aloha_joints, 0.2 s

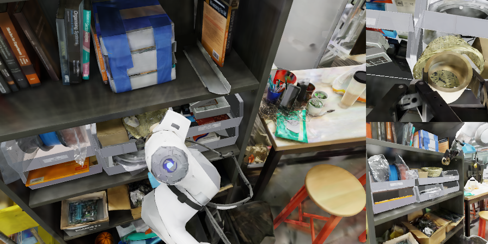R joints 30 -73 -23 -158 -48 131 26, 394 -31 702, 74 -6 -67, -1 99 -11, 55. Camera -108 35 1329, 63 -18 -75, -28 -96 0
[0.521, -1.276, -0.410, -2.757, -0.845, 2.281, 0.457, 0.63]

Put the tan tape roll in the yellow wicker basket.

[0.505, -0.998, -0.436, -2.693, -1.023, 2.506, 0.620, 0.17]
